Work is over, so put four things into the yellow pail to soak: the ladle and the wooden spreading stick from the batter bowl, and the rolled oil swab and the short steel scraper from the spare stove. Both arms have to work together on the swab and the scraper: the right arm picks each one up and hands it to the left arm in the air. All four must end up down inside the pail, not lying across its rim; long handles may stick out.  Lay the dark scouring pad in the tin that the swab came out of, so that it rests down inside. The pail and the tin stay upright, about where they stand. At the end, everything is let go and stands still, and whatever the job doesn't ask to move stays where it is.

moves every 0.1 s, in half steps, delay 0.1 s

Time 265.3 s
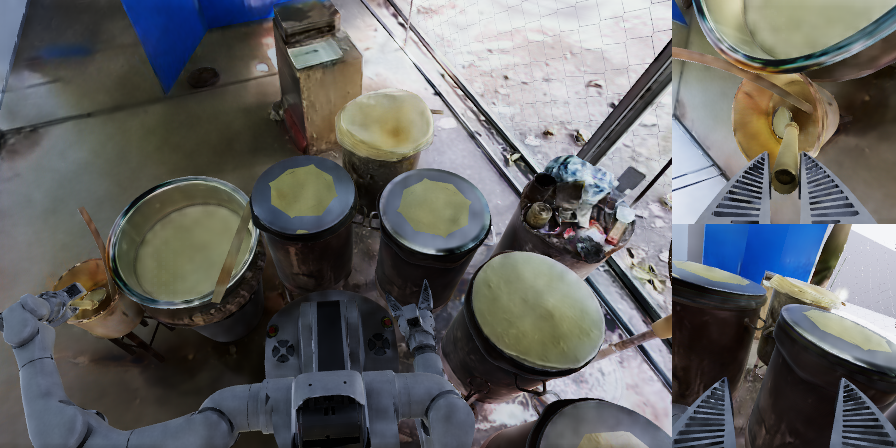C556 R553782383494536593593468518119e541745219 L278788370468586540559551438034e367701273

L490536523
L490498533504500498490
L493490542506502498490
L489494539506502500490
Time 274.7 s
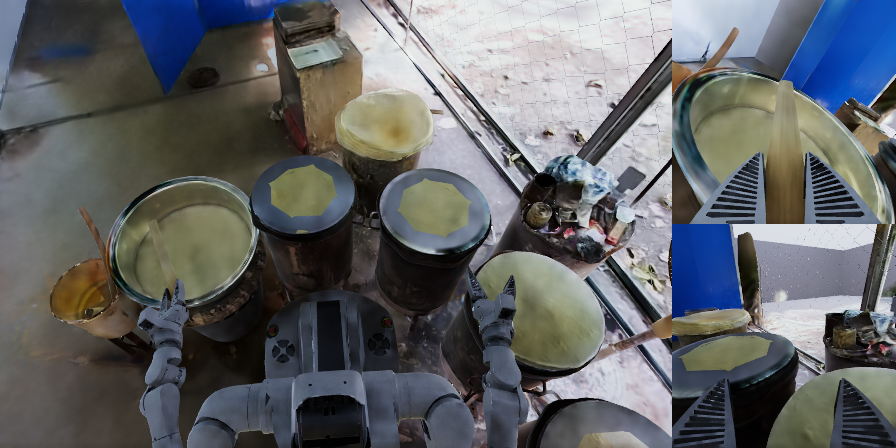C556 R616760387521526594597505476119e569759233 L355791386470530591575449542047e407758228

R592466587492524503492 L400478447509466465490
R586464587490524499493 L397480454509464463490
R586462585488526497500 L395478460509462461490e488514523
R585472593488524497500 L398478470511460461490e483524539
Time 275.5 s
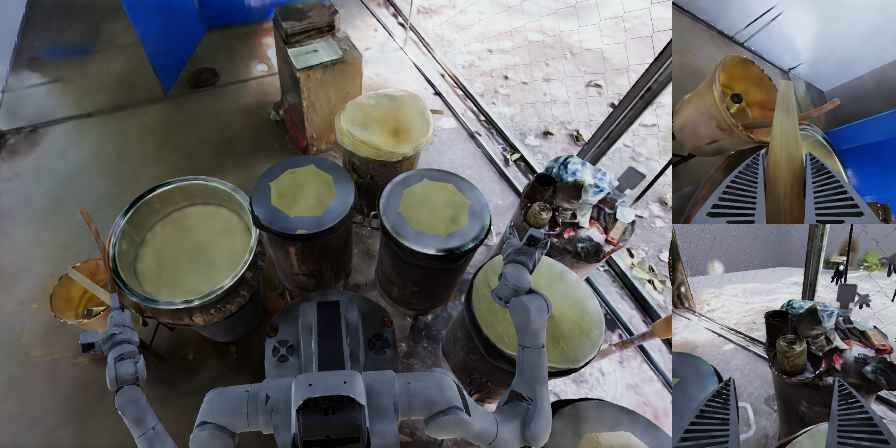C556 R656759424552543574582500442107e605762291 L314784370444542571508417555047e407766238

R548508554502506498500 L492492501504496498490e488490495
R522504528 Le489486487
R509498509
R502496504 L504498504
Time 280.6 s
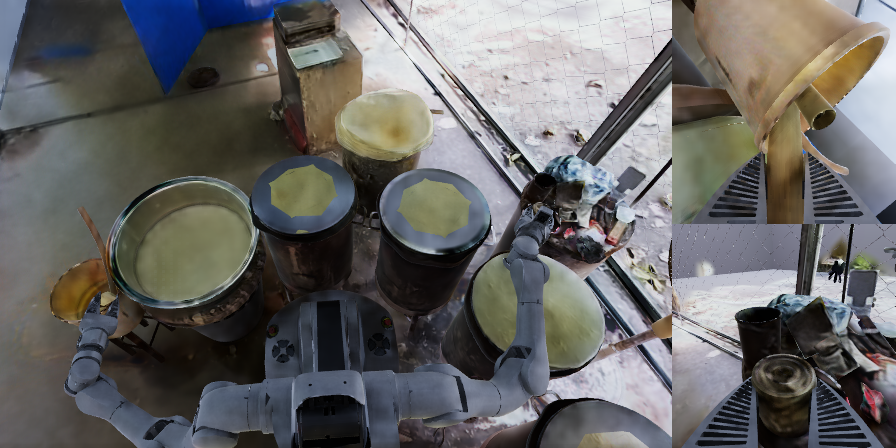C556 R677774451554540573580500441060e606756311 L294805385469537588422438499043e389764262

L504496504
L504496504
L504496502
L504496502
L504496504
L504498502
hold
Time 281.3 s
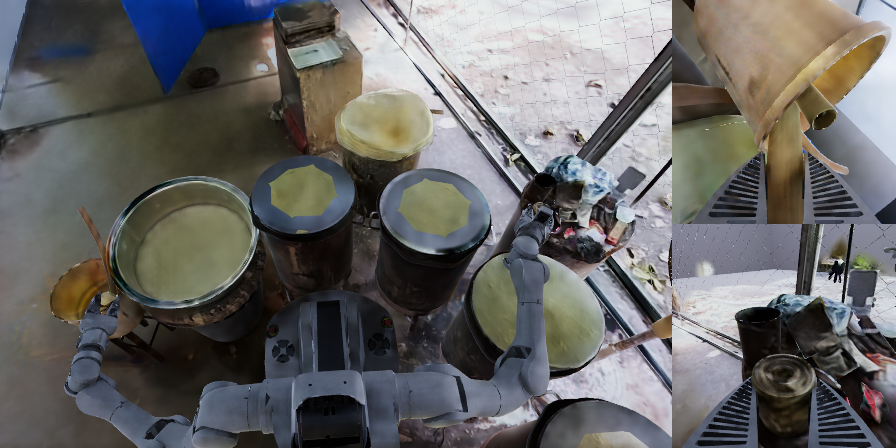C556 R677774451554540573580500441060e606756311 L294805386469537588422438499043e389764262

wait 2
R500484500 L502498502500500500522
R500468500 L502498502500500500522
R494430500 L500498502500500500516
R486398501502496500490
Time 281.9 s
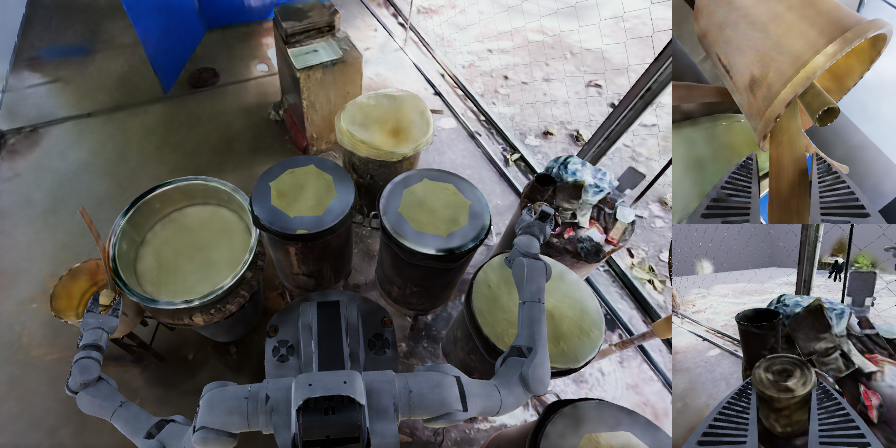C556 R677769450554542573580500440060e608754311 L295805386470537588422438499063e389765262

R446394492504484498490 Le507512513
R413406480504476496490 Le509512513
R384446469500470496490 L501496488
R374470467500468496490 L500496470
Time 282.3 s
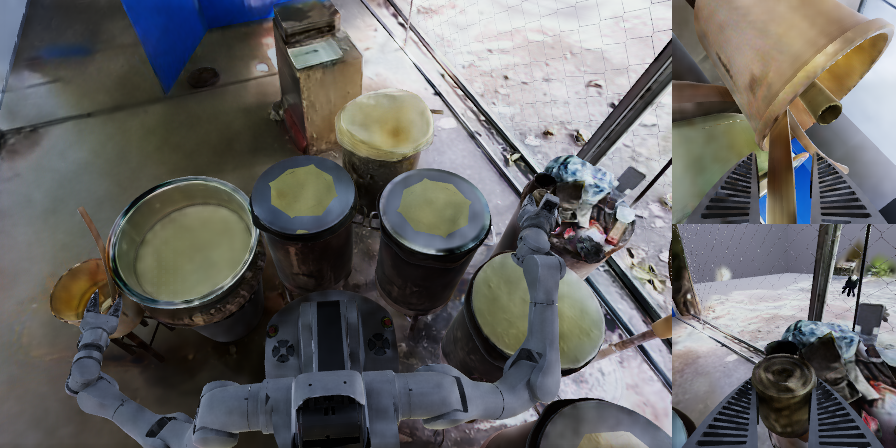C556 R665750447545539580587501450060e610751308 L295805386470537588421438498063e390766263

R366490466500466496490 L500492442
R366498464500464498490 L502488422
R366504462502464498490 L506482394
R366506462502464498490 L509474378
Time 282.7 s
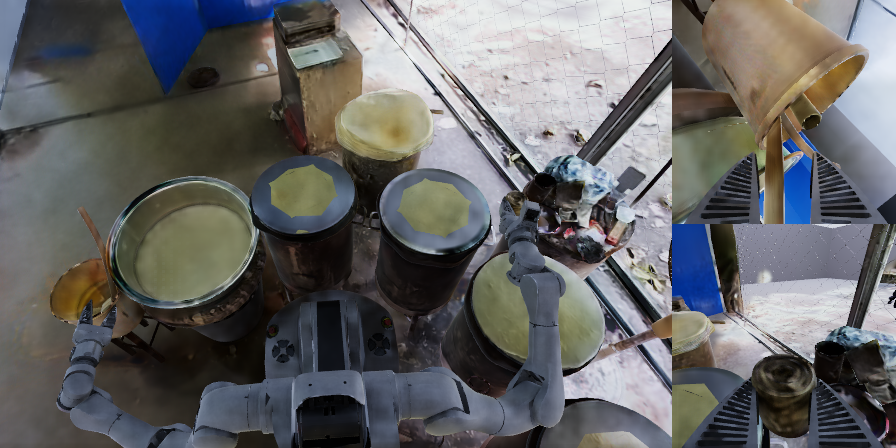C556 R635745440522536591597500476060e610755295 L295801370470536588421438498063e395765253

R368508462502464498490 L545468401488512531500
R372504463504464498490 L581462432480522561500
R373506461504466500490 L601464469474528578500
R374504463504466500490 L607470496472528584500
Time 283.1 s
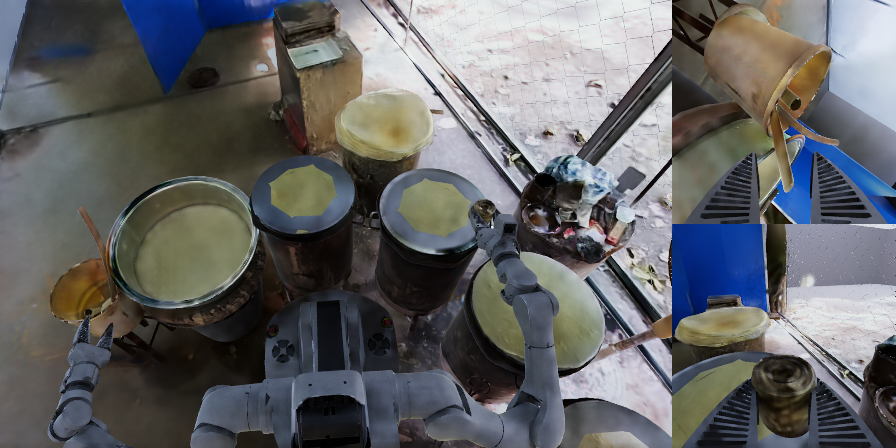C556 R608746432498534594600500502060e608758285 L308792357468535588449415515063e404764238

R372500463504466500490 L615468516472534584500e556488444
R372500463506466500490e486512469 L615468522474536584500e544484451
R372498465506464500490e486512473 L615466524474540582500
R372500465506464502490 L616464527476544578500
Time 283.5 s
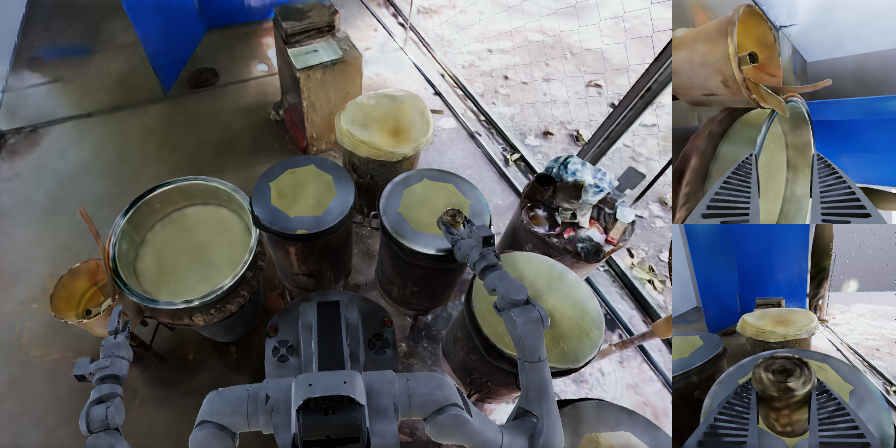C556 R582747424474531591596500528060e606760277 L332785363471532590513408537063e414762229

R370502464504464502490 L614462530480546577500
R368502462504464500490 L612462530482548575500
R368500464506464500490 L612460530484550575511
R366500462506464502490 L610458532488550575511
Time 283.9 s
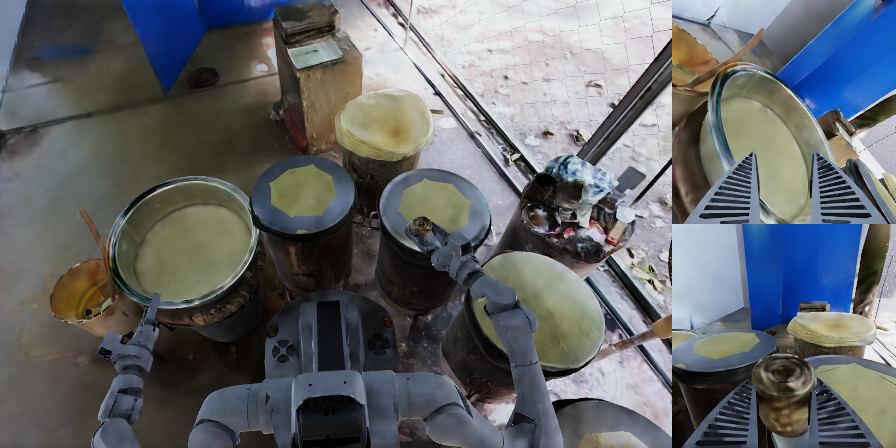C556 R555748416451529582586501551060e606760275 L356777370488531594571436530068e414758224

R368498462506464502490 L608458534493550574513
R368496462506464502490 L604454536499550572509e452438476
R368494464506464502490 L600452533505552573511e445432480
R368492464506464502490 L600454531507554573508
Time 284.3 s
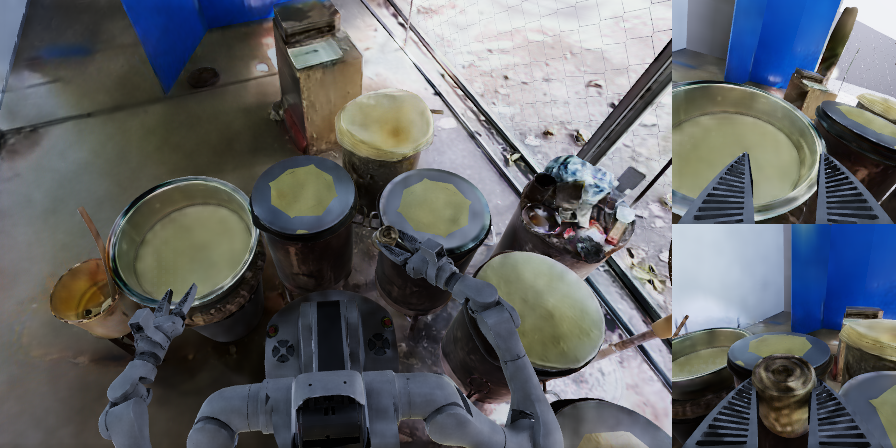C556 R528749408431526567570502571059e607759278 L381769378509532594598482496082e406748221

R370492464506464502490 L598456527513552569511
R372492467506464500490 L596456527517554567509
R376490467506464500490e504496577 L593456523523554568512
R378486467508464503490e498498582 L589458521529554566509
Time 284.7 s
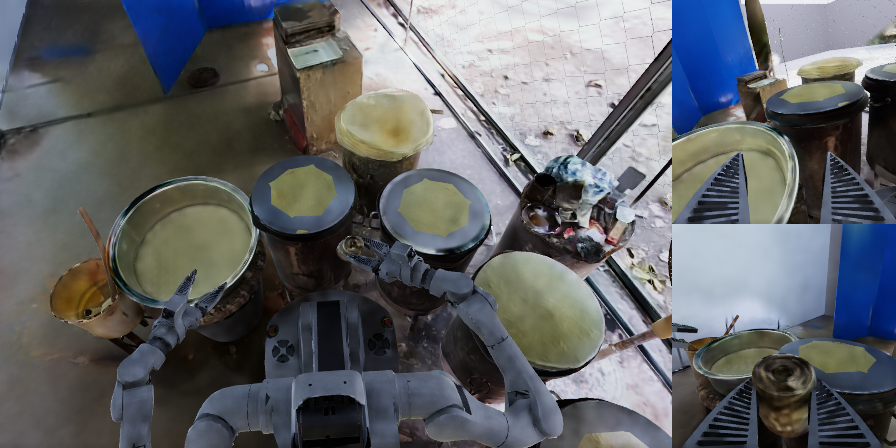C556 R504751401417524550552503585059e608758287 L401762382530532590589524462094e397740222

R407480481508474503490 L585460516534552561511
R435480489508482503490 L581460514538552557508
R466484496506490502490 L579462510544552555506
R490486501 L576462506548552552500e453508565
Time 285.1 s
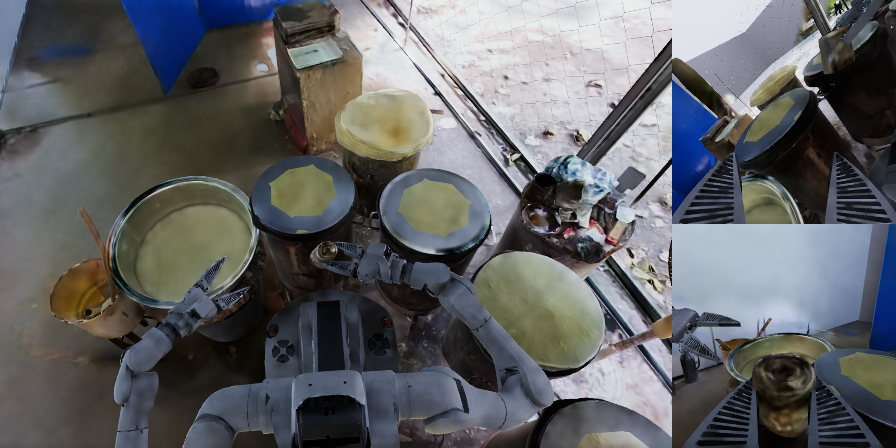C556 R487749396409521535536501593059e608758299 L424756384555528579545570444106e387739232

R498494502 L574464501553552546500e454510575
L572468497555552544500
L576466500559550538500
L582464502562550535500
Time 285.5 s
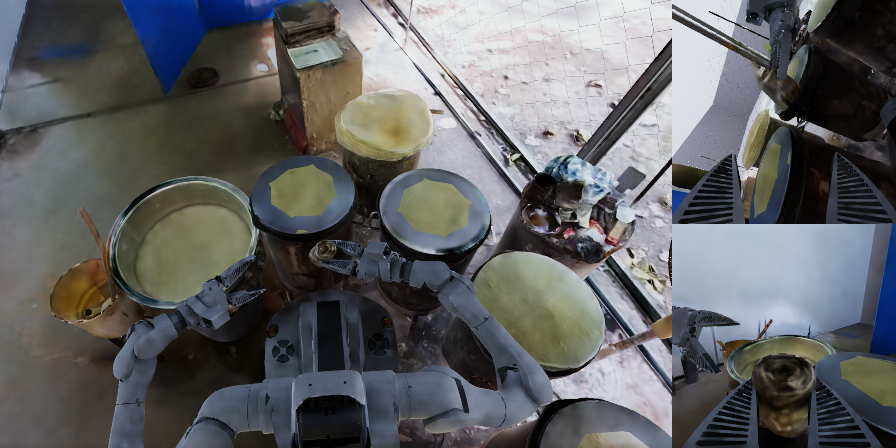C556 R487749396409521535536501593059e608758300 L443753381576522562502593464107e379742248

L593466511562546531500
L601466521562542525500
L580468530545526515500
L556468536528512506500e501518562
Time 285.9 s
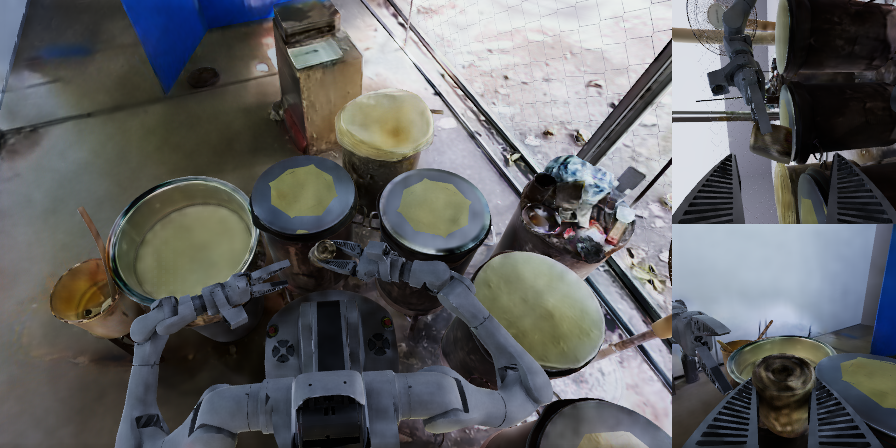C556 R486749396409520535536500593059e608758300 L464751382588517543480598501107e376749267

L526478524514502501500e498504530
L499482516508498501500
L491488513
L491490513
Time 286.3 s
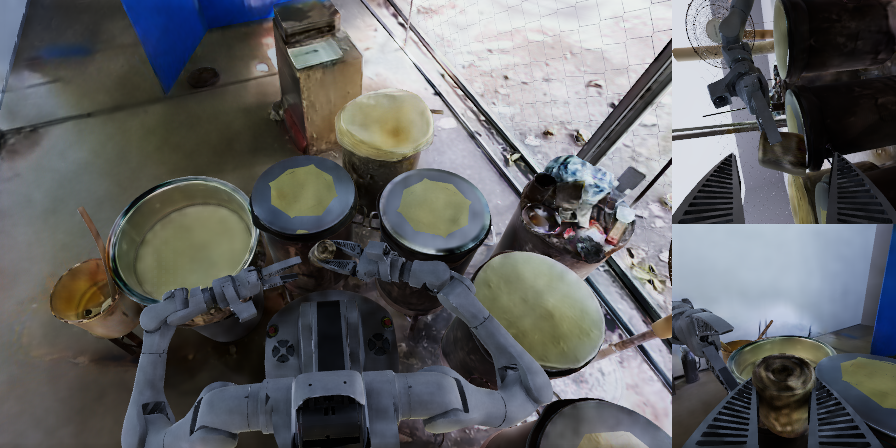C556 R486749396409520535536500593059e608758300 L468750384590515542481598506107e376751273

L493492512
L493492512
L493492508
L496494506
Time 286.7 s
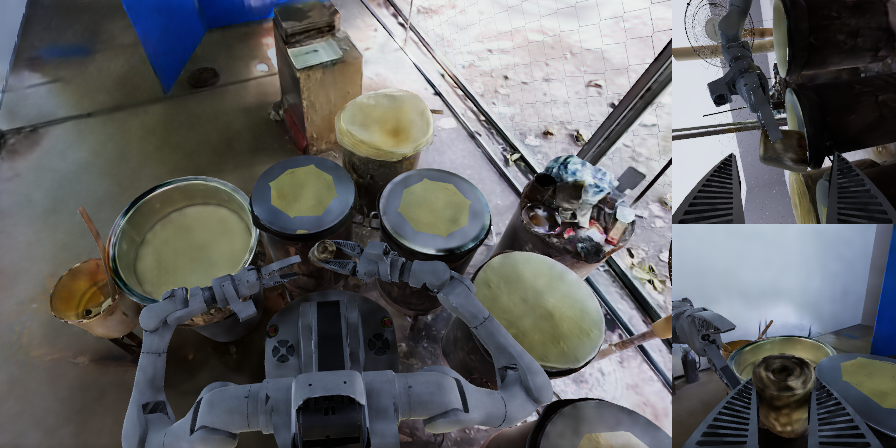C556 R486749396409520535536500593059e608758300 L468749385589515543480598507107e376751273

L498498504
hold
hold
hold
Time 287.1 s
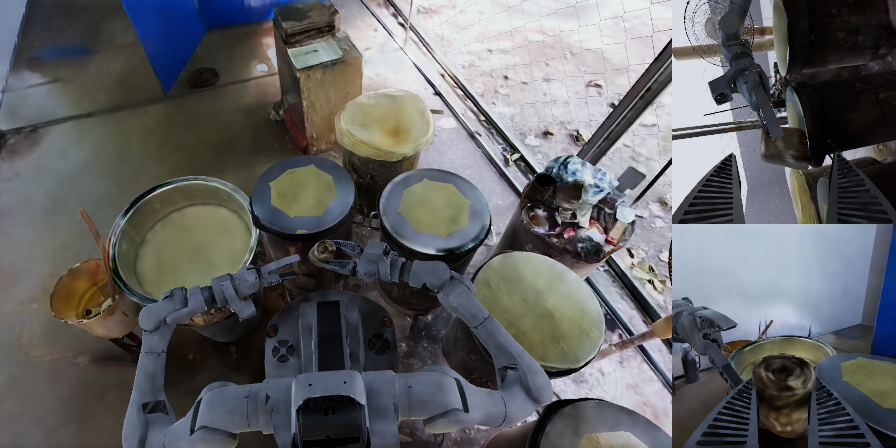C556 R486749396409520535536500593059e608758300 L467749385589515543480598507107e376751274

hold
L517498515503498508500
L534496529505498514500
L559502536505498512494
L573508543504498506494
L564502535
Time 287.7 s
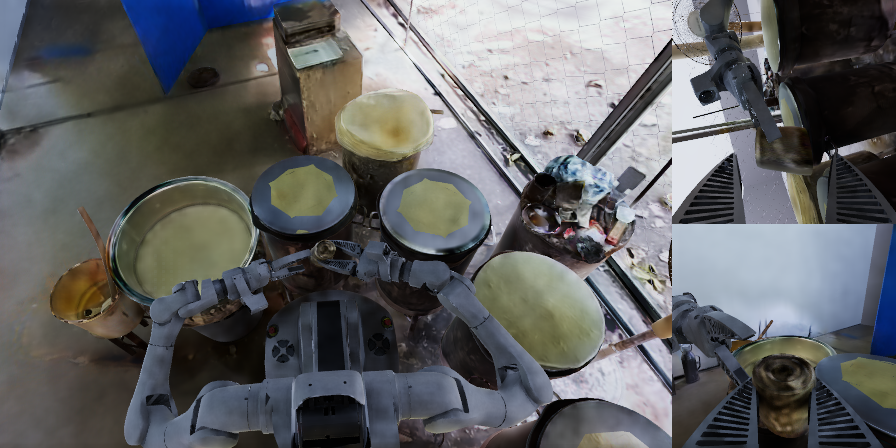C556 R486749396409520535536500593059e608758300 L478751392587520545473596509101e376752280

L548498528e505506538
L533502518e502500526
L519498509
L510498503502502502460
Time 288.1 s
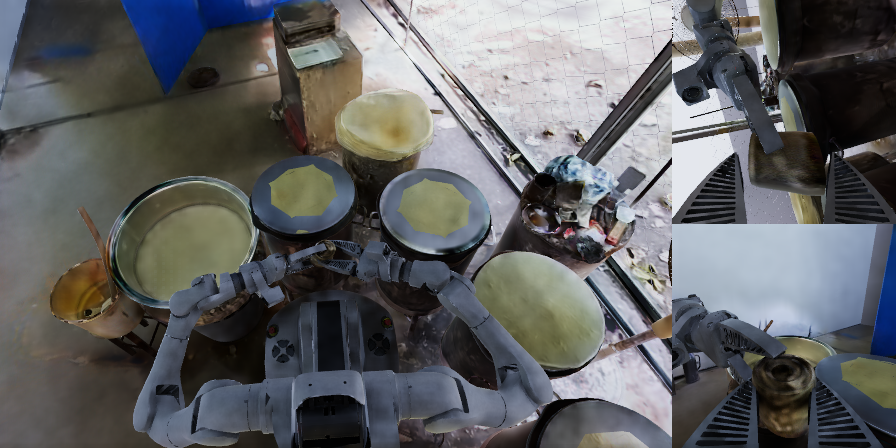C556 R486749396409520535536500593059e608758300 L485751397587520545473596510101e378753286

L504498500502502500460
L504494496500502498477
R498502496 L504494494500502498481
L504496494500500500481
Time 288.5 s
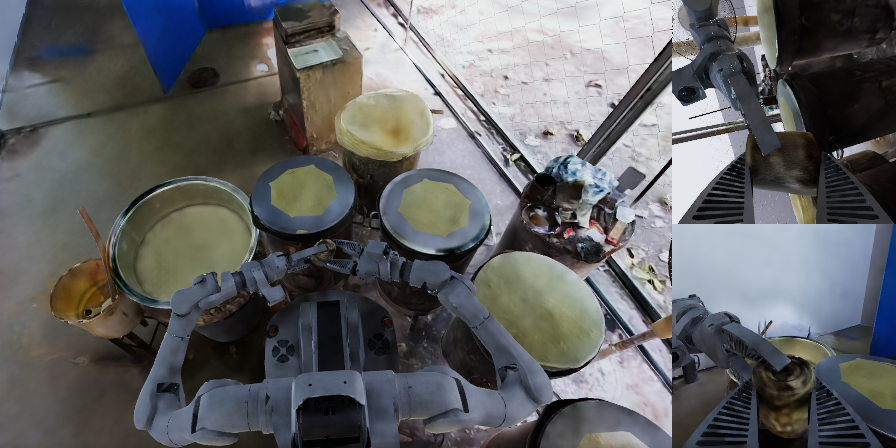C556 R487748397409520535536500593059e608758300 L485751397587521545472595510079e378753286

L504496494500500500481
L504496496
L504496496
L504496496
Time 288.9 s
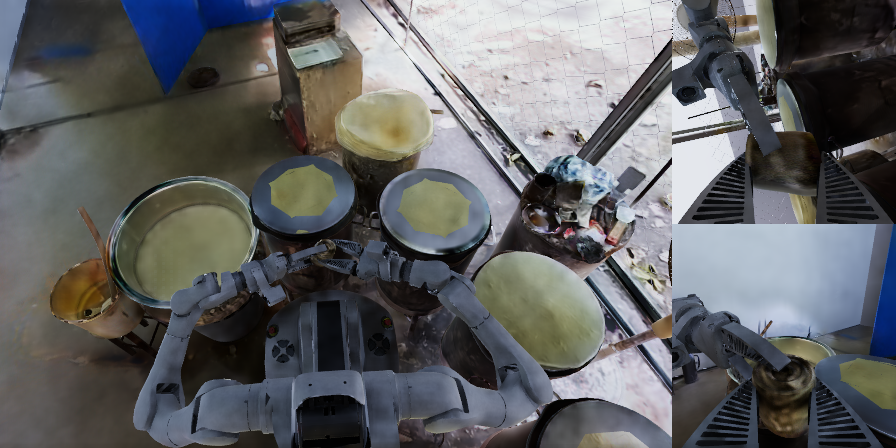C556 R487748397409520535536500593059e608758300 L485751397586521546471595510079e378753286

L504496494
L504496496
L504496496
L504496496
L504496494
L504496494
L504496496
L504496496
R500502498498500500539 L504496494
R500502498498500500539 L504496494
R500502498500500500526 L502498496
R500500500500500500506
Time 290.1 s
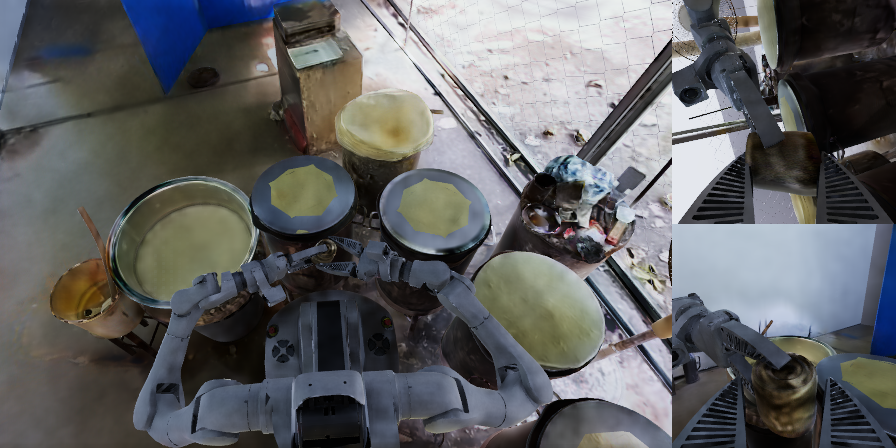C556 R486749396409521535536500593095e608758299 L486751397587521545472595510079e378753286

R531494494
R559488488502504498500
R595496487500512498500 L471496488496498498490
R617502487500516498500 L441490478494496496490
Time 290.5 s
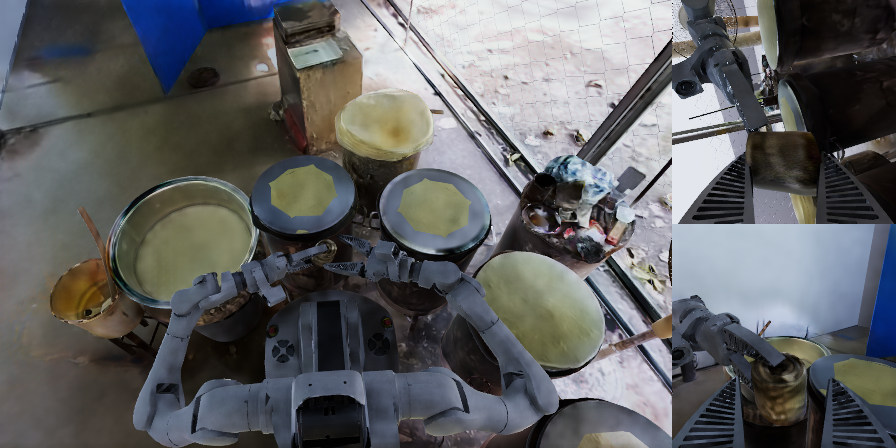C556 R498744395410520539539497592096e609757291 L483749396587520546473596510079e377752283

R629516497500522496500 L408496471484488493490
R632516508500528494500 L382498467477480488490
R631516518502532494500 L372510469469476486490
R630518526502534494500 L372514475465472481490e495454399
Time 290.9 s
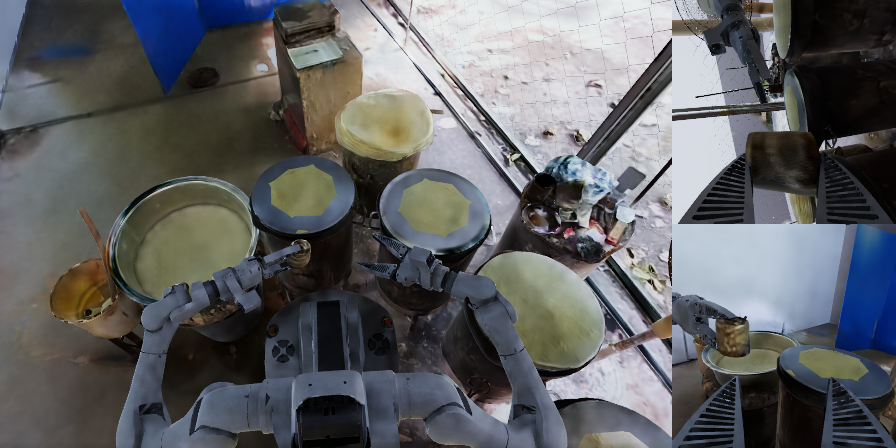C556 R525745397420522555555492583096e607758275 L461744390582518554482598495079e375746267

R632514532505536492500 L367514480463468479490e503454402
R632514536505538490500 L367516480462468477490
R631514540505540490500e475514464 L365514486464466475490
R631516542505540488500e476514474 L362514490466464475490
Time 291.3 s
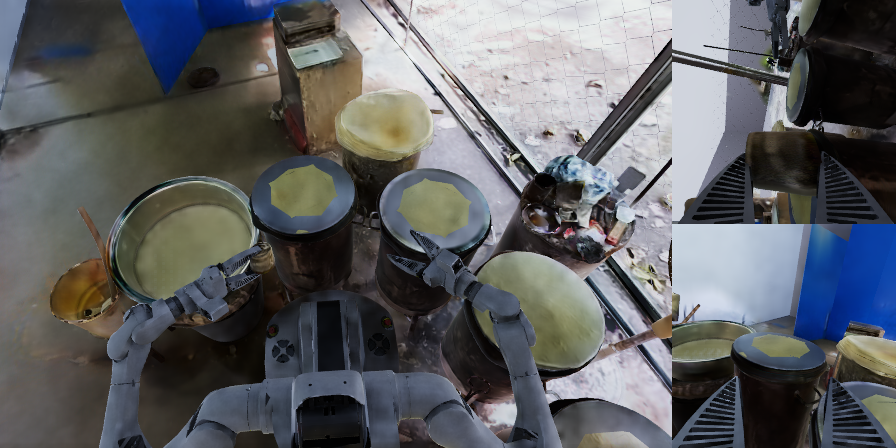C556 R548747403436524573572485568096e603760265 L437742387573519565499596473079e376739251

R633512544503540488500 L360516494466460477490
R633510542503540488500 L358518496466458477490
R633512542503540488500 L364522500467458482490
R633512542501540486500 L363526504469458486490e509454459
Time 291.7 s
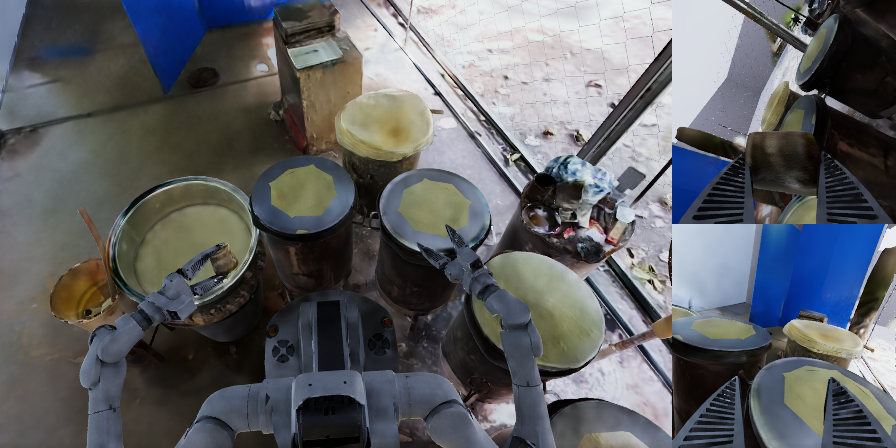C556 R574749412461526588586477545096e600761262 L408743386556524579525586456078e379733238

R635510542501540484500 L365528508469454488490e502450470
R635506542501538484500 L367532514467452490490
R631506542501540484500 L370536521467452492490
R631504542499542482500 L372538525466452494490
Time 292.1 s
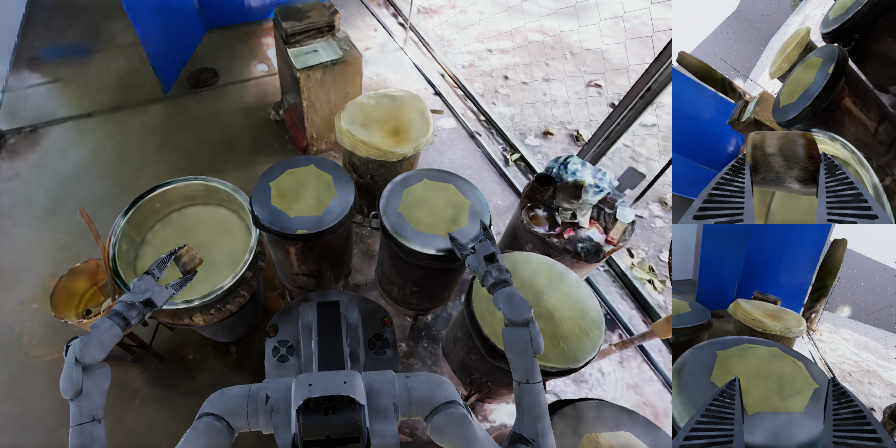C556 R605751422494528596593465516096e601762267 L376748389527541587550571451078e379723234

R629500542499542484496 L374540527466450496490
R631498542499542484500e509510573 L376540529464450495490
R631496540497542484500 L376542527468448494490
R631492540495542486500 L372542523473446492490
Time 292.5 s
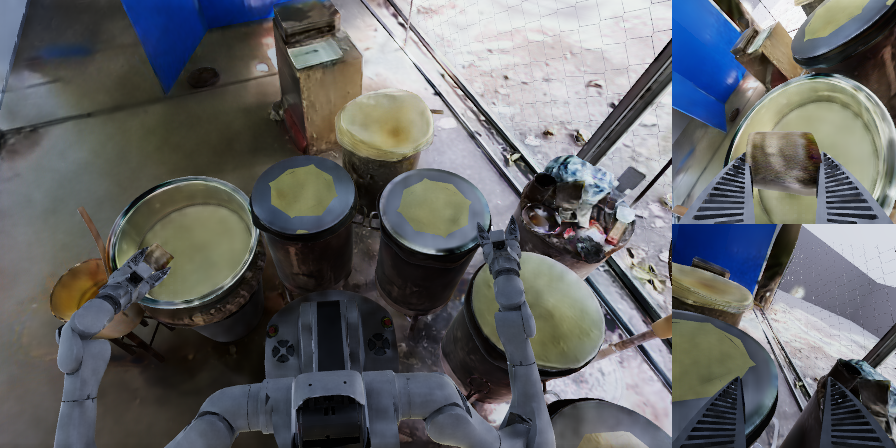C556 R632753430527529592589455489092e603763279 L350757395498560580570558458078e373714244

R633492544495540486500 L373544515479446490490
R635490546497540486500 L371542513483446491490
R635494548497538488500 L369540504489444491490
R633496550495536490500 L370536500495442492490
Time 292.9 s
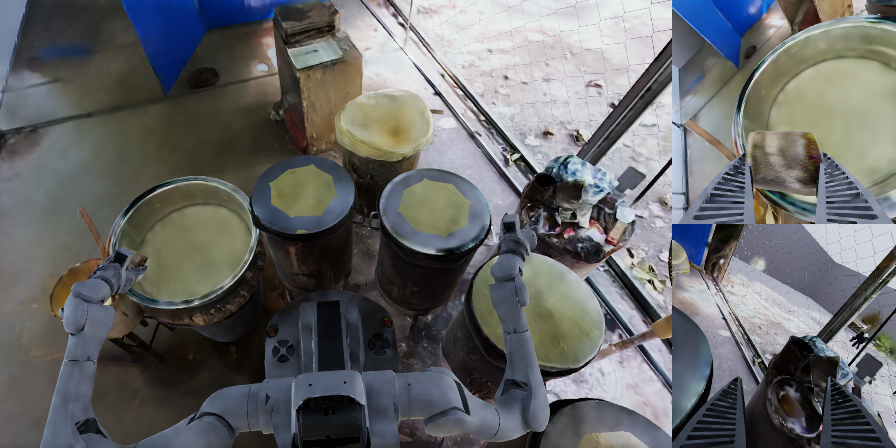C556 R657756439553530579578446468092e604761299 L324768396474571565587547483078e368708261

R626502555497530490500 L370536492500442494490
R622504559499526492500 L370530488506442498490
R593504551500516496500 L373530485510444501490
R567498541504508498500 L371528483512446503490
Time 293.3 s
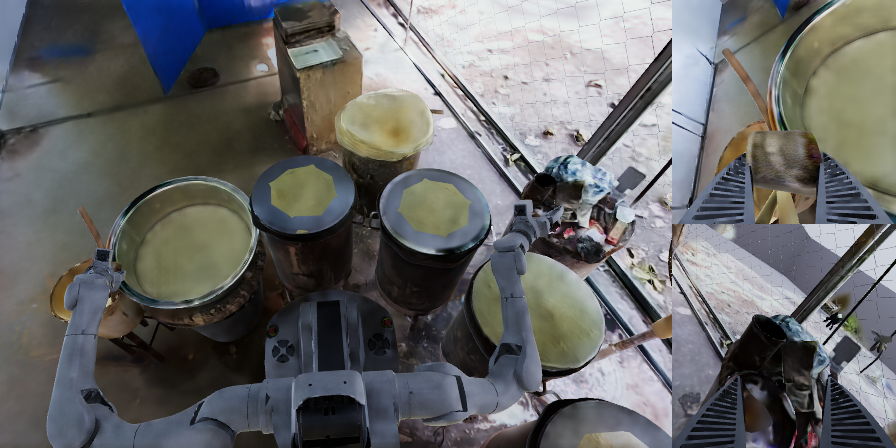C556 R677761448566531568570441459092e604758314 L302779393455573552589544515078e367706274

R534496525 L377532487514448505490
R511494509 L380536489514448505490
R502494502 L408524497512464507490
L433514517516472505490e495538544
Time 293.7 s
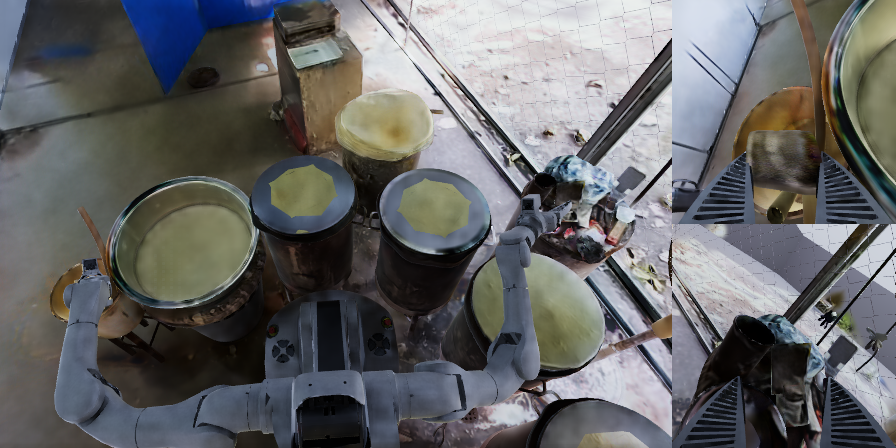C556 R684761452568530567569442456092e603755319 L281796385439571534577545545077e367706286

L456488525514484503490e496530524
L486474531512496501490
L495484512
L498500502
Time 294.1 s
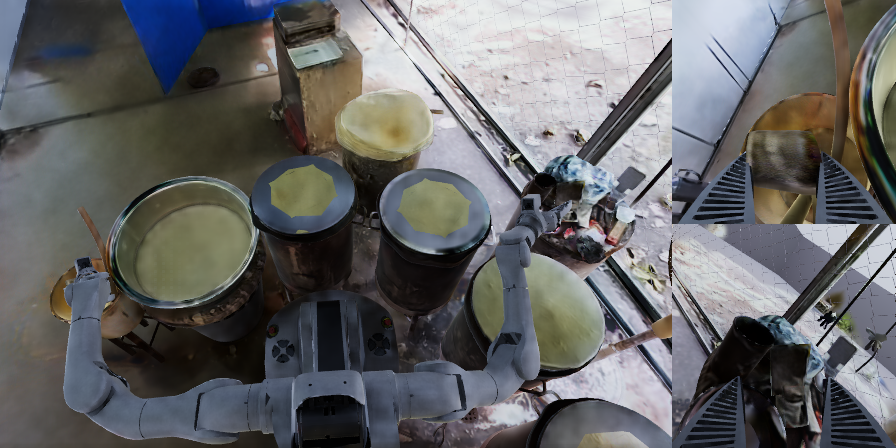C556 R684761452568529567568442456092e603755319 L275795388435568534573543553077e367710290

L498498504
L498496504
L496496502
L498496502
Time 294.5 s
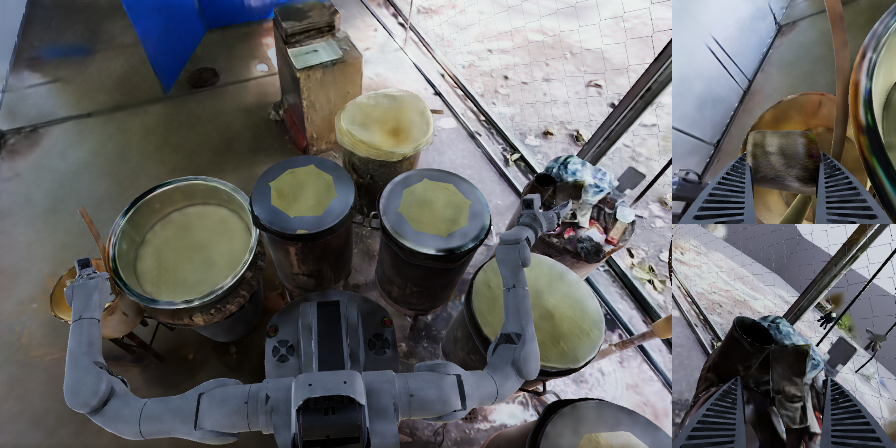C556 R684761452568529567568441456092e603755320 L275795388435568534573543553077e367710291

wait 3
R515512511502502500481 L490512501502498498490
R530524522502502500481 L484524503502496496490
R545530539504502500474 L471548510505496490490
R556532550504502500483 L461564515509494485490e505554544
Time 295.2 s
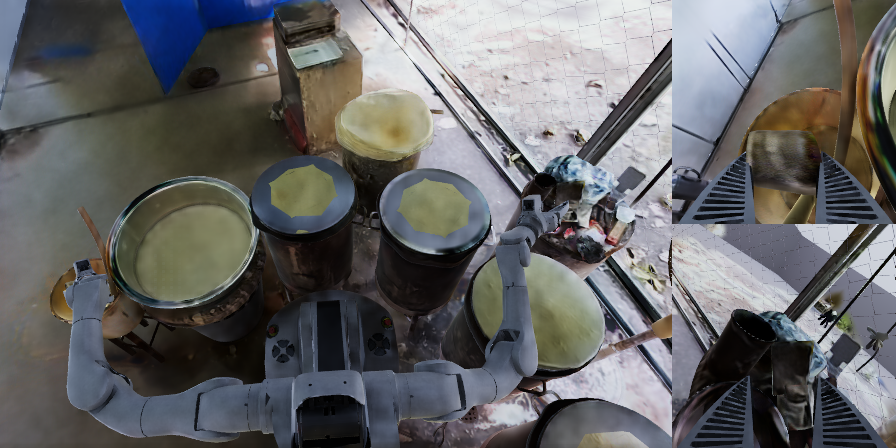C556 R688766455569529567568441456067e602755322 L272800387436569533573542554077e367713293

R549524546504502502493 L466562528511494483490e510548559
R539508537 L484576529507496480490
R522502526 L490554533507498488490
R513498515 L494534534506500494490
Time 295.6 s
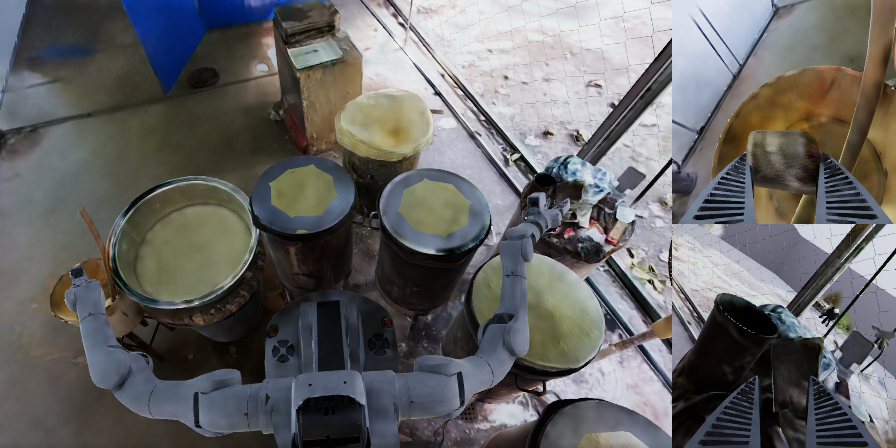C556 R697772464569528567567442455053e598752332 L264816390442574534575533557077e369721306

R503498508502500500460 L498532524
R500496504500500500460 L499526518
R498496504500500500473 L501516512
R500500502500500502478 L503510510
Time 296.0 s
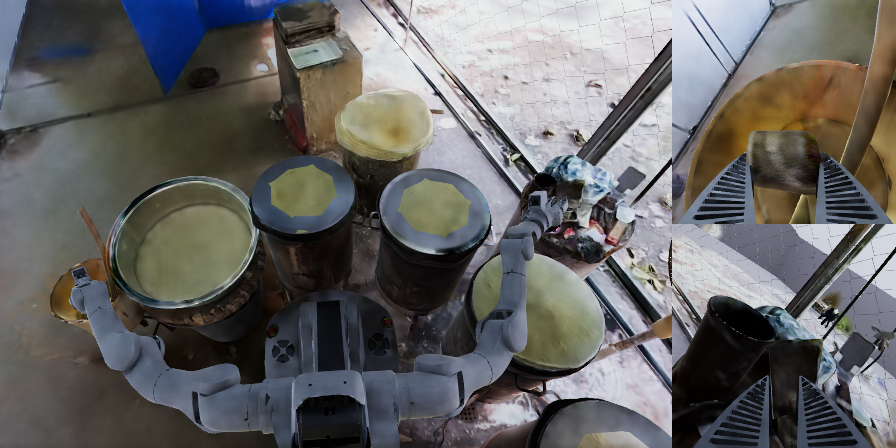C556 R698771465569528567567442455029e597751334 L264821392443575535576531557077e371722314

R500500500500500502479 L502506504500500498520
R500500500500500500479 L502502504500500498520
L502498506502500500515
L504500504
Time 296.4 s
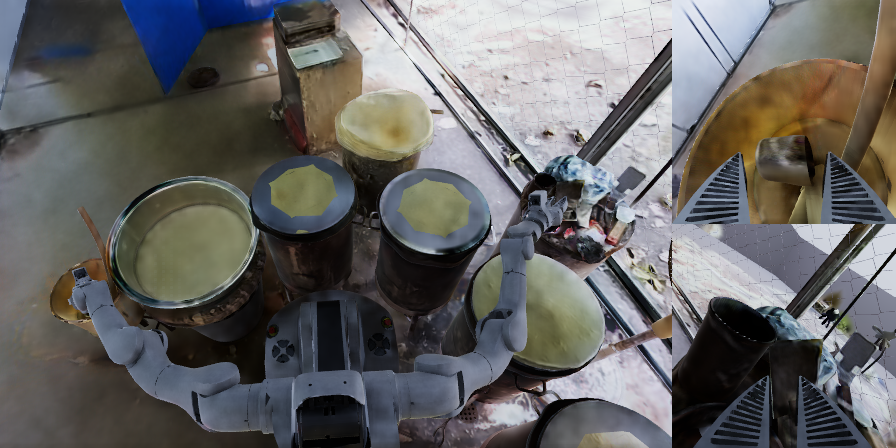C556 R697771465569528567567442455029e597751334 L263822393443575535576531557093e372721317

hold
L502502498
hold
hold
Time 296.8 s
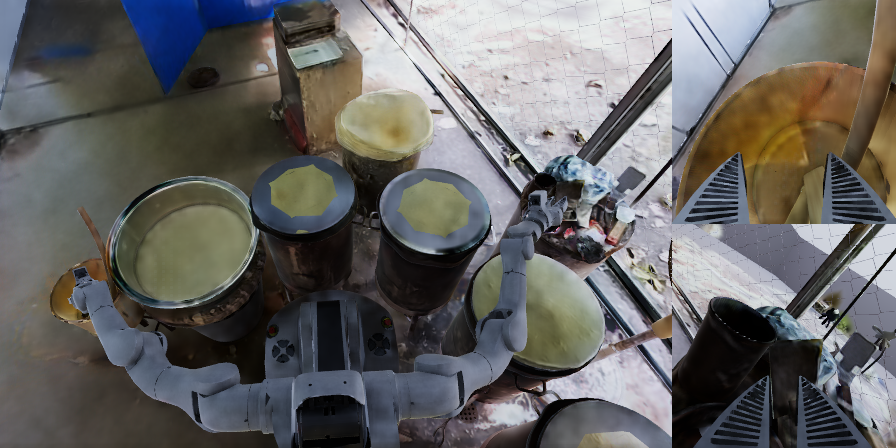C556 R697771465569528567567442455029e597751334 L263822393443574535576531557094e372722316

hold
hold
hold
hold
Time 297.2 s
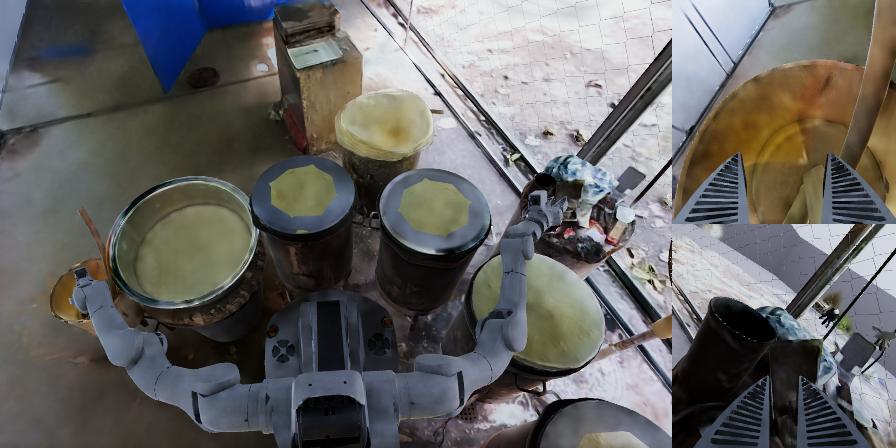C556 R697771465569528567567442455029e597751334 L264822393443575535576531557094e372722315

R500484500 L504482496
R500466500 L510466495
R496428498 L519436483498500502500
R492396495502498500490 L530412480500498500500
R451398482500484498490 L538394477502500502500
